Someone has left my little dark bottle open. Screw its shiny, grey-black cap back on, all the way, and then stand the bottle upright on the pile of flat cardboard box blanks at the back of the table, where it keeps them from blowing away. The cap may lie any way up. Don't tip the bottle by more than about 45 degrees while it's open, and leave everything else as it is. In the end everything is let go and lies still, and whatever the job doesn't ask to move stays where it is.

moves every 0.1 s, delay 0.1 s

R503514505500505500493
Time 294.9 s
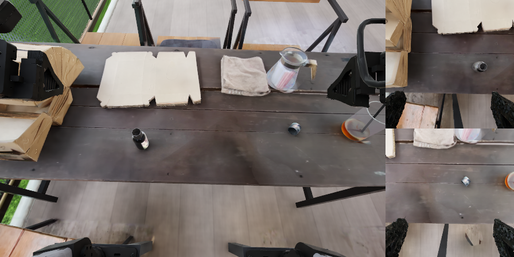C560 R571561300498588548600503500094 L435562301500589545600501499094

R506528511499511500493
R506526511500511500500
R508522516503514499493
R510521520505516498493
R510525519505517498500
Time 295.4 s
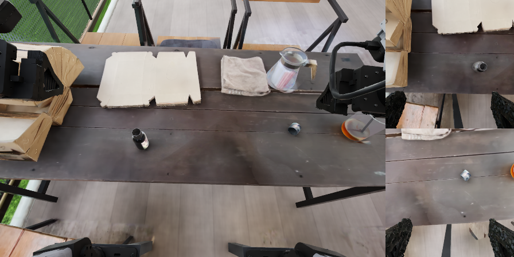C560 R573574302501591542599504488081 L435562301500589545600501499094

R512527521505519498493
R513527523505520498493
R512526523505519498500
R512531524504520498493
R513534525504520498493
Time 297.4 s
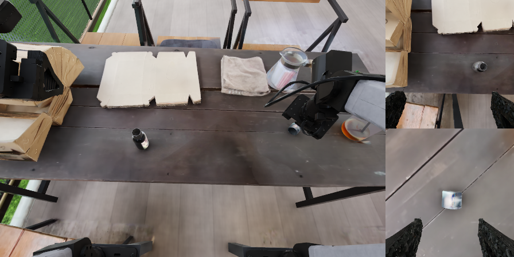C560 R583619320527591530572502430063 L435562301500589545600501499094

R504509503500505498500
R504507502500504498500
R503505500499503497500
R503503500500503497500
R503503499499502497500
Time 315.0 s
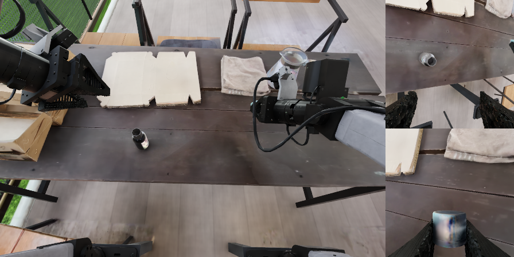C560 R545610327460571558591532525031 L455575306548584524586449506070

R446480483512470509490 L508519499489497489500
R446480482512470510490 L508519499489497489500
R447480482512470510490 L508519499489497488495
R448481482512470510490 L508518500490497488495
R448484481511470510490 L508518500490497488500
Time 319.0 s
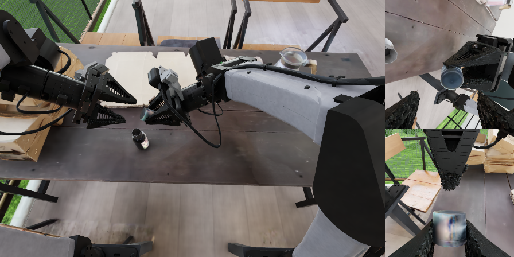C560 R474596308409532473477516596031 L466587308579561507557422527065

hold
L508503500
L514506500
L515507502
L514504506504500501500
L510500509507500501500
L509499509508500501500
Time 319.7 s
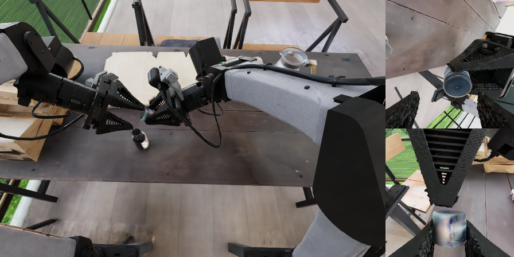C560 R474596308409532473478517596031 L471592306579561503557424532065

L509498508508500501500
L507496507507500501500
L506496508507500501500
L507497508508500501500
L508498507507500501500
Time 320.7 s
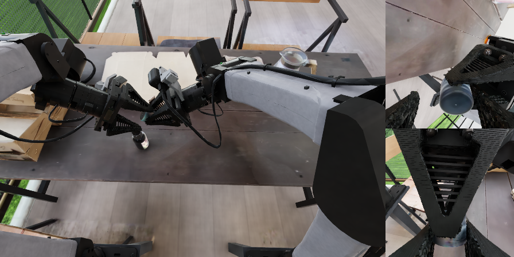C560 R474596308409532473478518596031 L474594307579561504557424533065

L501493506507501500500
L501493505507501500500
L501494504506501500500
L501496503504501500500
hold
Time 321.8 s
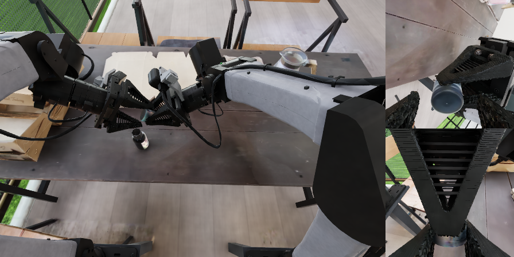C560 R474596308409533473478518596031 L475593309579561508557422527065

L501502500499500500460
L500502500499499500460
L501500500499499499469
L501500500499499499470
L501500499498499499470
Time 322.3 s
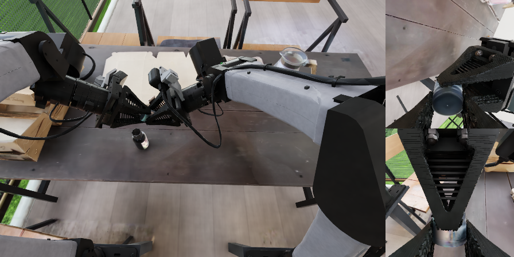C560 R474596308409533473478517596031 L475593309579561508558423526031

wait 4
R500500499500500500526
R500500499500500500526
R500500500501500500522
L499502499
R501498502 L498503499
R501498501 L498503500
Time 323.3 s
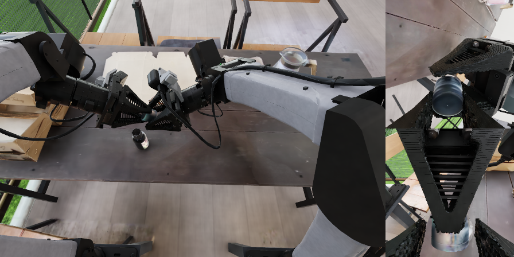C560 R474597308410533473478518596056 L476592309580560507556422528031

R509501502501501501506 L491498499499497504490
R518505502501502501506 L485493499496493506490
R514505499503510502509 L482491499492486509490
R507500497506517504506 L482490498489481512490
R496492499510523506508 L481489499488477513490
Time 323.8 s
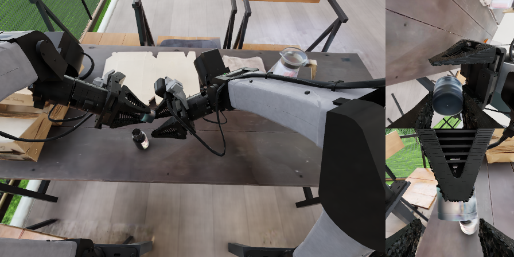C560 R479604303409535478485523596067 L474591308576564510557426536031

R485482509514527508506 L480492500487476514490
R479479513515529508507 L480496502486475514490
R480478516514531509500 L479499504486474515490
R482476518514532509500 L482501506486474515490
R484476519514534510500 L484502507488475516490
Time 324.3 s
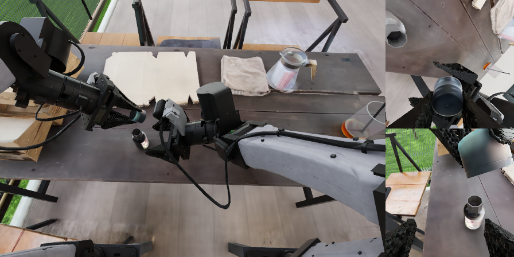C560 R474606298407537507513514598076 L470591307563576517552443563031

R486475519514534510500 L486503508488474516490
R488475518514535511500 L487504508489474516490
R491475519514536511500 L488504510490473516490
R493475519514536512500 L488503511491473517490
R495476519514537512500 L488503513491473517490
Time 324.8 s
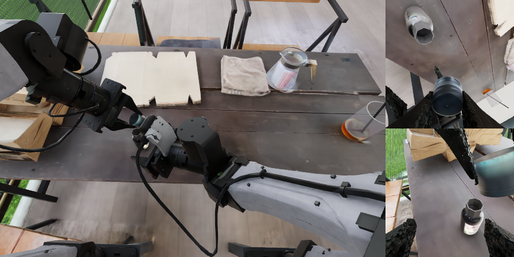C560 R468608295415534540543504590076 L470595307545588515540465584031

R497480520513537512500 L487504513491473517490
R500489519512537511500 L486508512490472517490
R503494518511538511500 L486512509488472517490
R506493518511538511500 L486513508487472518490
R507489517511538513500 L485512506486472518490
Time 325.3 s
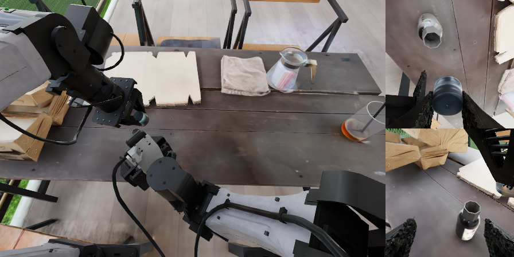C560 R465612295433527570571495570076 L471597310528595515520479596031

R506484518512536514500 L484511503486473517490
R505481518511533515500 L484510499487476516490
R507483516510529514500 L484509497488479516490
R508486513508527513500 L484508496488481515490
R507489510508525512500 L485508497488482515490
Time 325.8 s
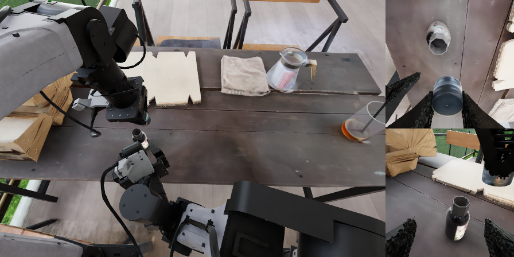C560 R464613297458516589589491544076 L471600312514599508497492600031

R506492507507525512500 L485508496488482515490
R506493506506520510500 L485506495490486513490
R507492506504515509500 L485503493492491511490
R507491506503510508500 L485501493494494510490
R504492505503507508500 L486500495495496509490
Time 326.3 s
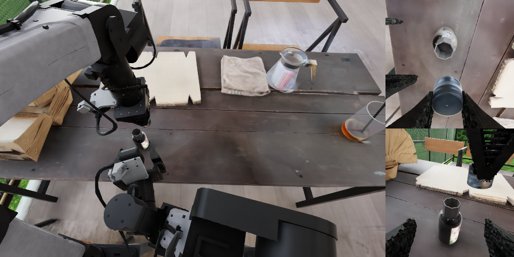C560 R465613298473510596596492528076 L471602312507600503483499599031

R502492504502506508500 L486501496496498509490
R501493504502505507500 L487501496496499509490
R501495503502504505500 L488502495496499508490
R501497502501502504500 L491501496497499505490
L495500497498500503490
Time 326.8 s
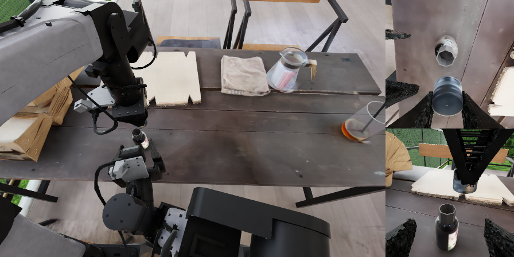C560 R466612299477506597597497523076 L468603311501600500481500598031

L498500499
hold
hold
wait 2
R496513506
R493524511
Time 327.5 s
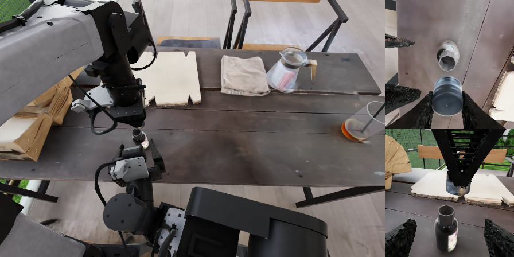C560 R466611299477505597597499523076 L467603311499600499481501598031

R494522509
R495520512
R494513514
R491514515
R494511510
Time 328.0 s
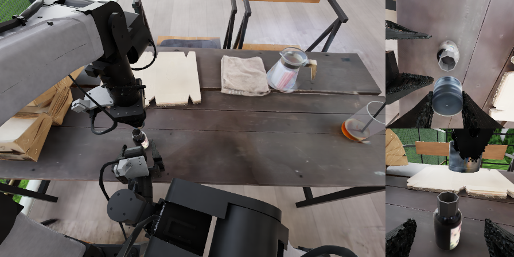C560 R464621304479506598598498521076 L467603311499600499481501598031

R494507508
R493504508
R493505510
R495507510
R496507507
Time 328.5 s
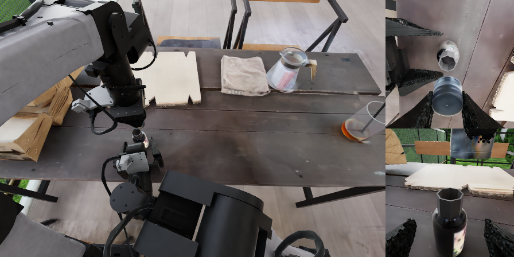C560 R463624307479505598598500521076 L467603311499600499481501598031

R495505506500497498492
R495505507500497498492
R495505508
R497505507
R497504504500498498500
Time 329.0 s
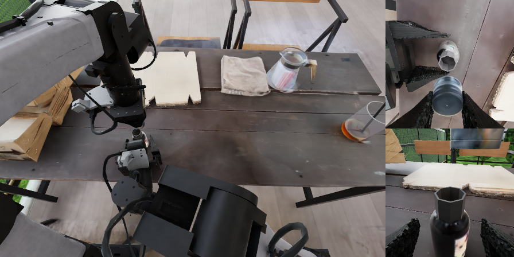C560 R462625310479506598598500521068 L467603311499600499481501598031

R497503501500498498500
R497502501500498498500
R497503501500498498500
R498503500500498498500
R498503501500498498500
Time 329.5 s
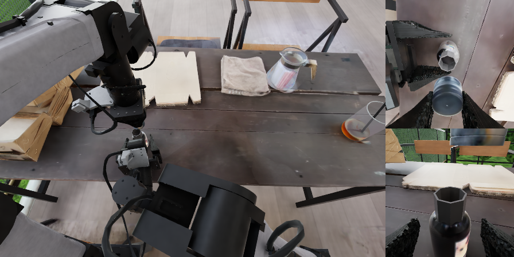C560 R462626310478506597598500522068 L467603311499600499481501598031

hold
hold
hold
hold
hold
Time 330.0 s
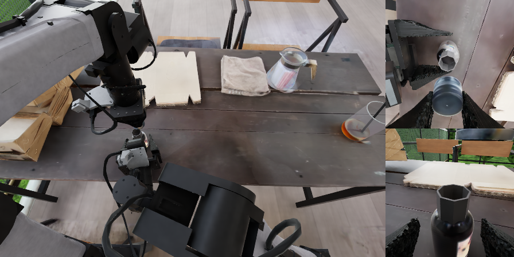C560 R462626310477506597597498523068 L467603311499600499481501598031

R500499500500500500460
R501499500500500500460
R501499500500500500460
R501499500500500500461
R501500500500500500461
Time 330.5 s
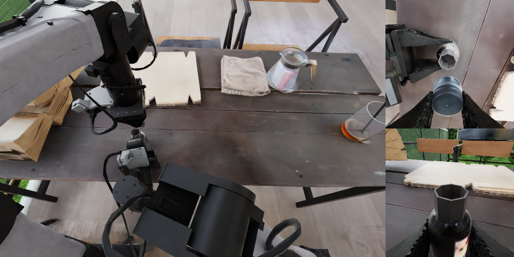C560 R462626310477506597597498523040 L467603311499600499481501598031

R501499500500500500461
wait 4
L493508498
L487516495
L486525494
L486525496
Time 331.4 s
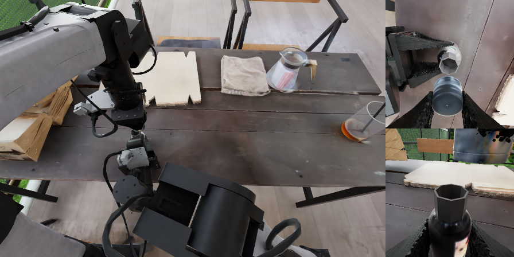C560 R462626310477506597597498523040 L465608309498600496482504598031

L491513502504500499490
L496513500503500499490
L500515500
L500515500
L500511499
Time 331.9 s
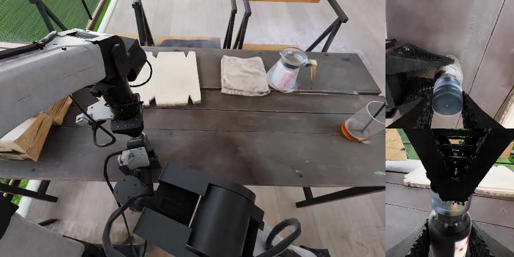C560 R462626310477506597597498523040 L463615310498600498481501598031

L500510499
L500513499
L500516499
L500519499
L500521498
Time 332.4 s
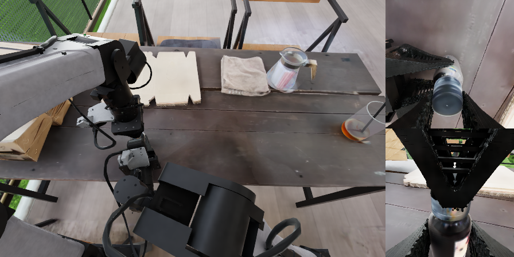C560 R462626310477506597597498523040 L463615310498600500481499598031

L500524498
L500524498498513500490
L500524498498525500490
L500523498497535500490
L500523499497541500490
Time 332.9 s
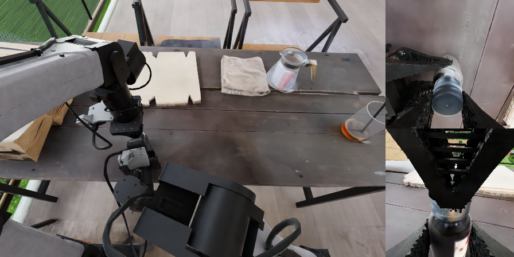C560 R462626310477506597597498523040 L463615310499600501497498600031

L500523498497544500490
L500523498497545500490
L500523498497545500490
L500523499497546500490
L500523499497546500490
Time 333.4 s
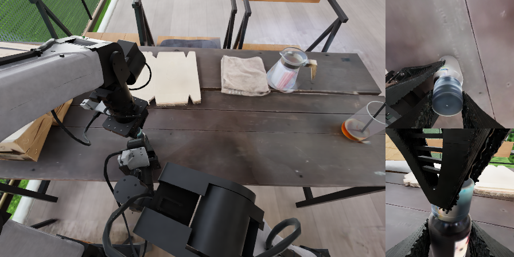C560 R462626310477506597597498523040 L463615309499600502546499589031

L500523499497546500490
L500523499497546500490
L500523499497545500490
L500521499497544500490
L501520499497544500490
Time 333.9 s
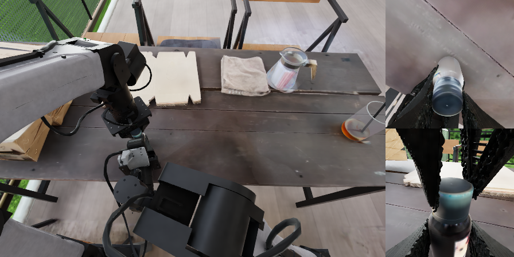C560 R462626310477506597597498523040 L463616309499600501586500551031

L501519499498544500490
L501518499498544500490
L500517499498544499490
L500517499498545499490
L501517499498546499490
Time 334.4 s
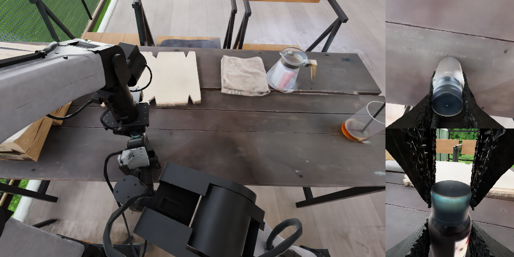C560 R462626310477506597597499523040 L463617309499600501600501502031

L501517499497546499490
L501517499497546499490
L501517499497546499490
L502517499497546499490
L502518499497546499490
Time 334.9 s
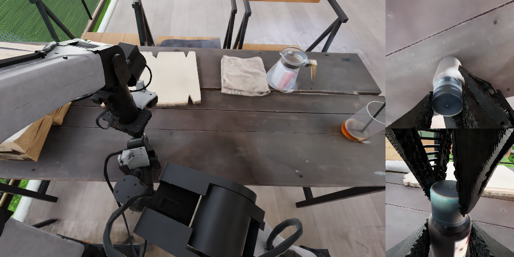C560 R462626310477506597597499523040 L463617308499600501588501452031

L502517499497547499490
L501517499497548500490
L500517499498549501490
L500517499498550501490
R497500499 L500500500500500500490
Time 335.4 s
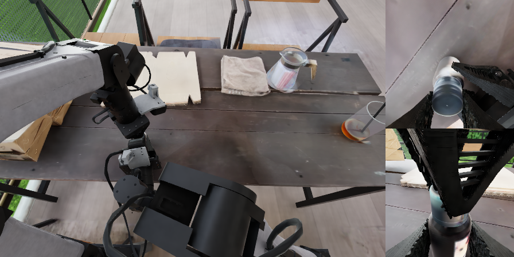C560 R463626311480506598598498520040 L463617309502600501560499420032

R496500499 L500500500500500500490
R495500499500497501490
R496500499
R496500499
R497500499 L499504501
R497500500 L499507501500499501490
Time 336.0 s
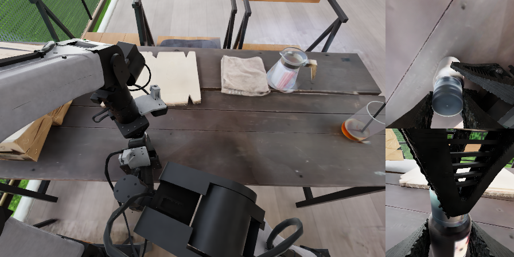C560 R463626311479506598598498521040 L463617309501600501559500419031

R498500500 L499509500
L498512499498500501490
L498515498498500502490
L498518498497500502490
L498518498497500502490
L498518497497506502490
L498518497497512502490
L498518497497518502490
L498518497497524502490
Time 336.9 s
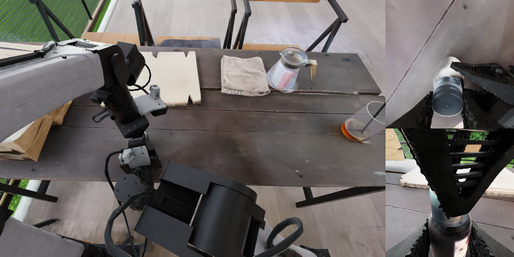C560 R463626311478506597598498522040 L463617309501600501559500419031

L500500500500500500490
hold
hold
hold
L500501501501501500514
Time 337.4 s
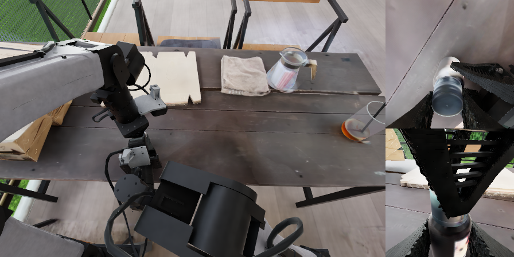C560 R463626311478506597598498522040 L463617309501600501559500419031

L500501501501501500514
L500501501501501500512
R503500500
R506500501500504500490 L501501498
R506500501500504501490 L501501498
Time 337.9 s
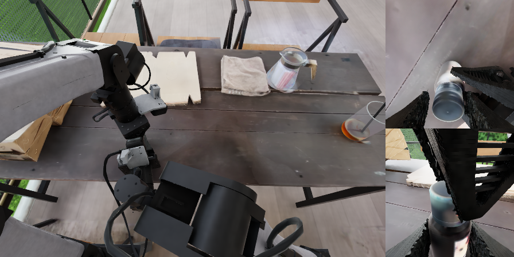C560 R461626310474506596597498526040 L463617310501600503558502419044

R506500501500504501490 L500487497
R505500502500504501490 L498472497
R505501502500504501490 L489461493500498499505
R504501502500503501490 L481453489502496499505
R503501501 L477455484502495499500
R502487502 L464452476502494498506
R501472503 L456450473503493498506
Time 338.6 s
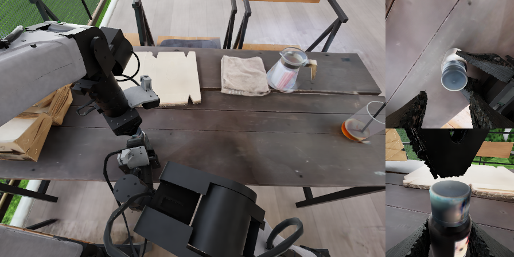C560 R462626311477506597597498523040 L457606308502600504562502421051

R501464511 L453454471503493498509
R501458519 L458458471503495498506
R501465521 L470466475502498498500
R501478532499498496490 L484475482
R498484538498497495490 L495482488
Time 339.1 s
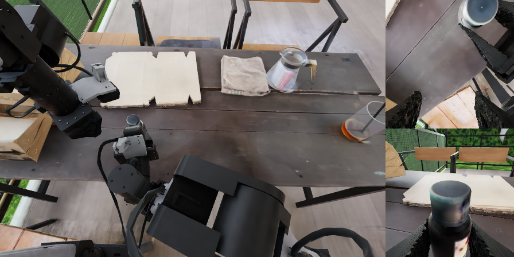C560 R463614316480504598598502520040 L441596301503600507570503428060

R495485541498496496490 L500485492
R494487543499495496490 L500485493
R493490543499494496490 L499485494
R493495543498494495490 L499485495
R493503529498494494490 L499487495
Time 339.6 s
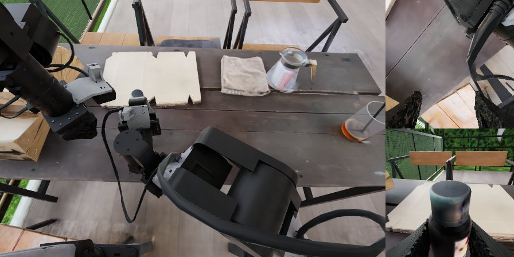C560 R464607334481502598598505519040 L441594300504600507568503427060

R493511529497494492490 L499492496
R493517533496494491490 L499497497
R492515542496494492490
R495512532497495493490
R497511533497496493490 L500501502
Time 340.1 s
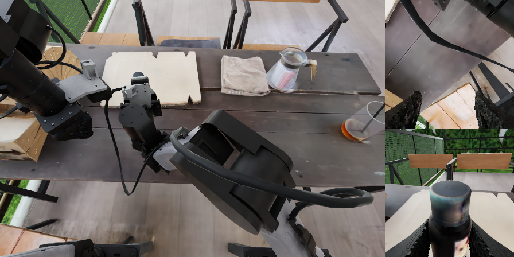C560 R464606348480502598598504520040 L440592299504600508568503427060

R495513534496495493490 L500501502
R492513542496494493490
R494516545496494493490
R498519546496495493490
R498522539496495493490
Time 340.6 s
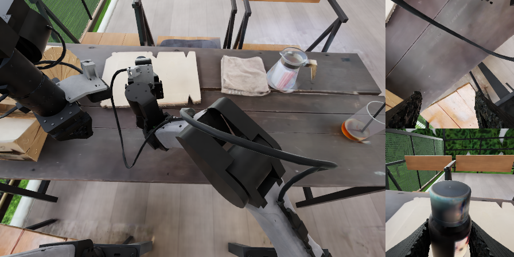C560 R464606364480501598598504520040 L440592299504600508568503427060

R495524531496495493490
R493523524496495493490
R493521520496495494490
R496518517497495494490
R498515514497496495490
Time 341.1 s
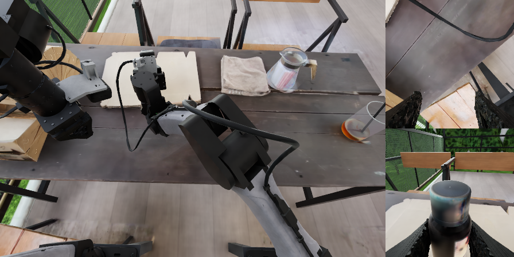C560 R463610373478503598598502521040 L440592299504600508568503427060

R499514513497496495490
R499514512497496495490
R498515511497496495490
R499515511498497495490
R499516512498497496490
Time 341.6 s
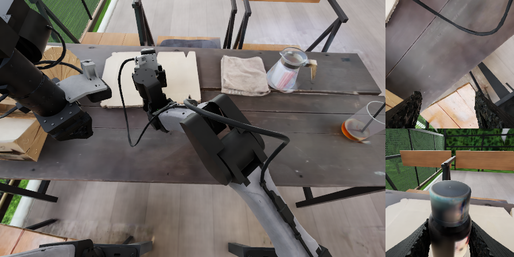C560 R463612377478504597598502522040 L440592299504600508568503427060

R500515511497497496490
R500513508497497496490
R501510506497497496490
R500509505498497496490
R499509504498496496490
